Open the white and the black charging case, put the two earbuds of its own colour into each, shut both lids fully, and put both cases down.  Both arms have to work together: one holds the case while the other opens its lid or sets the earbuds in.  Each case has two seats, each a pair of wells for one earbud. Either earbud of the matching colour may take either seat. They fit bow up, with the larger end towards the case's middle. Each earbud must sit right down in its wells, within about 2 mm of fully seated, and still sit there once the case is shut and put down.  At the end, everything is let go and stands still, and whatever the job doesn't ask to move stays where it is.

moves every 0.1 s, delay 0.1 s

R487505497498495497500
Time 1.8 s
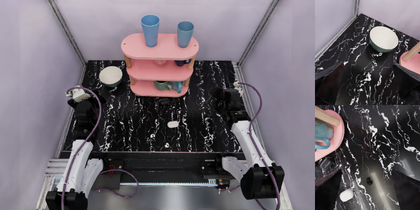C560 R578700370505562578583541462087 L417679371465513593590478537087

R474510494496491494500
R451518488493483489500
R438525484490478485500
R430530481489475481500
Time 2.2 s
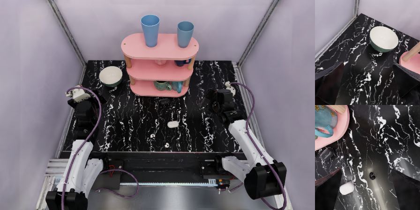C560 R563705367495567575590535474087 L417679371465513593590478537087

R429531481489474478500
R429526483491474477500
R428522486493473477500
R439525489495477480500
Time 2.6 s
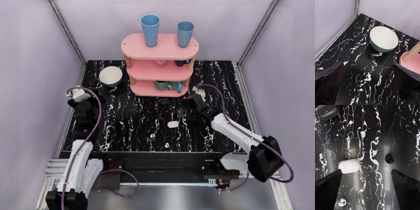C560 R541715360488577562599517498087 L417679371465513593590478537087

R449531491496480482500
R474534496498488488500
R490533502501494492500
R498517507504498497500
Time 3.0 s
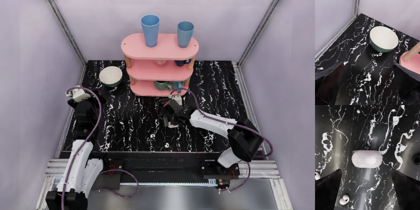C560 R525727355489585552598502519087 L417679371465513593590478537087

R500508508505499499500
R501502507505500499500
R502500507504500499500
R503501505503500498500
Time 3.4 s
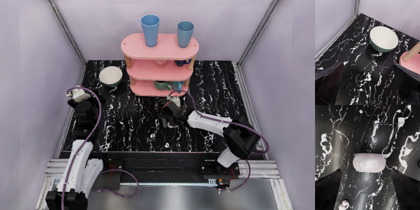C560 R523729356487584553598502520087 L417679371465513593590478537087

R504501504503500497500
R504501503503500497500
R503502502
R503502502
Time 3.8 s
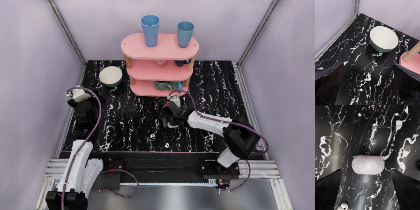C560 R524730357489583555598500519087 L417679371465513593590478537087

hold
hold
hold
hold
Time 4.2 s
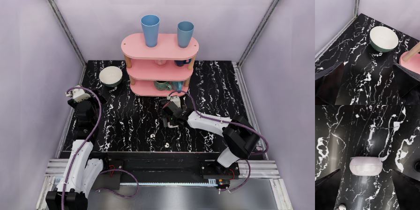C560 R525730358490582556598499519087 L417679371465513593590478537087

R500507498499502501500
R500514497499504501500
R500514497499504501500
R499515498499504501500
R496511500500503502500
R495510500501503503500
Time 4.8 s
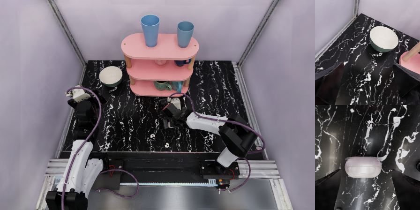C560 R526735357492583555598497518087 L417679371465513593590478537087

R496508499501502503500
R496507499501502503500
R495506500501502503500
R495507500501502503500
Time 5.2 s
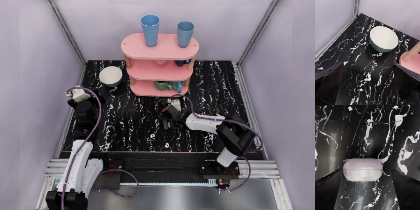C560 R526738357492583555599498517087 L417679371465513593590478537087

R496509500
R496508499
R495504500
R495501500
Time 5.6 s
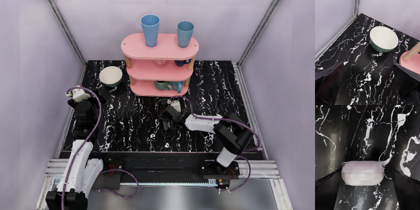C560 R526740357492583556599498517087 L417679371465513593590478537087

R497501498
R497501498
R498501497
R498501498
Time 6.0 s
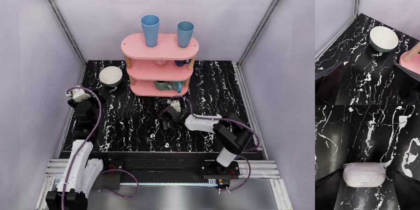C560 R525740358492582556599499516087 L417679371465513593590478537087

R499501498
hold
hold
hold
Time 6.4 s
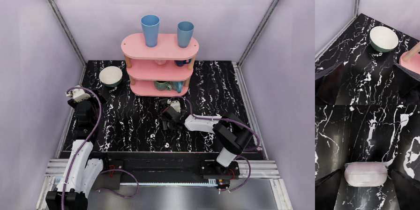C560 R525740357491582556599500515087 L417679371465513593590478537087

hold
R500500499499499499460
R500500499499499499460
R501500499499499499460
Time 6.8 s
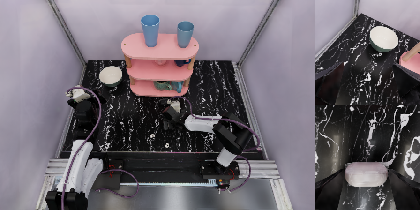C560 R525740357492582556599500515068 L417679371465513593590478537087

R500500499499499499460
R500500499499499499460
R500500499499499499460
R500487499
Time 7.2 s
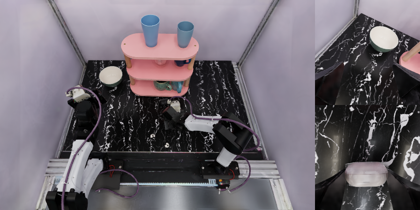C560 R525740357492582556599500515068 L417679371465513593590478537087

R500473499
R500453498504498501490 L515495501499505500500
R497434499510497505490 L529490502498510499500
R494419496525493512490 L554480499495518499500
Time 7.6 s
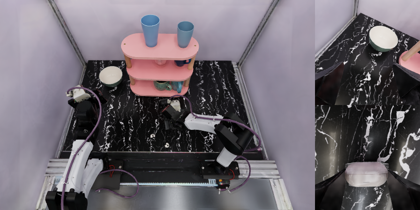C560 R526735355492583555599498516068 L421680371469515594592479533087

R493413495537491515490 L568468495495523499500
R495416492546490517490 L577462483494527500500
R497419494551490518490 L577465472492528501500
R494416499553491520490 L573471460489529504500
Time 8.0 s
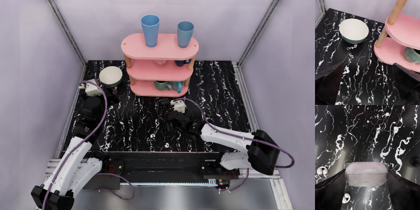C560 R524714349472558577595504531068 L446669369500518598598479504087

R493409501555492522490 L570473454488530506500
R492405501554493524490 L570476456488532507495
R493403499552493525490 L572481461487533509495
R496406498548494525490 L578486472487535510481
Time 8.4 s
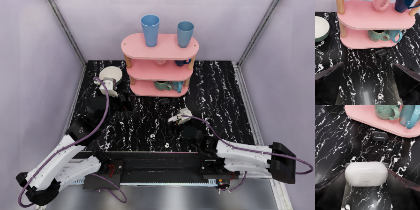C560 R521697347455515588589501545068 L471657355535526590593482469083

R498407495546493525490 L585487478487538510485
R500415492540494523490 L591489484488541508475
R501425490535494520490 L594491485489544506485
R502440490526495516490 L589500483491545504478
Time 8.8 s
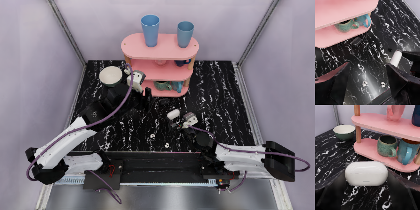C560 R520682347451480585587497549068 L499655353559542569579484441055

R504454491518496513490 L584503479493544501488
R505466493512497510490 L558513477496533500492
R504477494508497507490 L536516479499522498500
R503482495506497505490 L516506484502513496500
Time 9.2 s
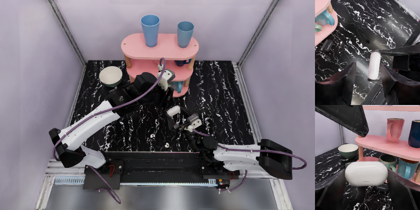C560 R520674346452468581586497550068 L519662349575552542558480421044

R503485495506497505490 L508495491504508495500
R503486496505498505490 L505483496505505493500
R503489497504499504490 L504479497506504493500
R501493499 L502481497505504494500
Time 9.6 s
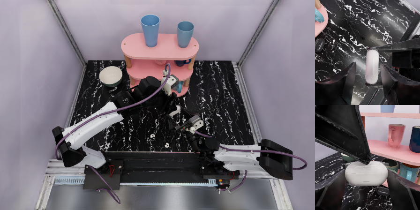C560 R520671345451463579585498552068 L520666348576552539555479419044

R501497500 L501483497505503495500
L501486497504503496500
R500502501 L501491498503502497500
R500503501 L501497499
